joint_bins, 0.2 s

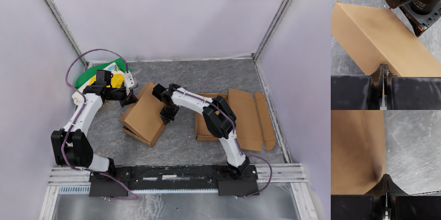R joints 46 125 99 -62 0 77, 263 25 57, 2 5 -100, -50 -86 -5, 0. L joints -4 84 68 -42 50 51, 325 169 197, 27 -79 -55, -94 -33 1, 0. Camera -163 -2 982, 48 3 -88, -1 -100 -4

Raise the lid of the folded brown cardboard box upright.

125 119 117 130 128 125 0 129 126 127 131 128 129 0
